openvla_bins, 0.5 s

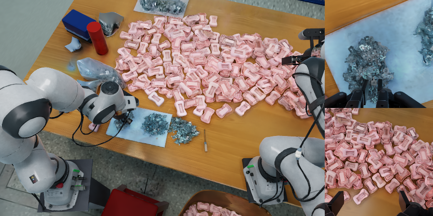R 528 -181 991, -2 -5 100, 100 -3 2, 90. L -206 72 1284, 0 43 90, 83 50 -24, 19. Camera 1225, 0 -43 -90

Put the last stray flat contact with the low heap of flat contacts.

128 128 128 128 128 128 255 136 117 98 128 127 127 95
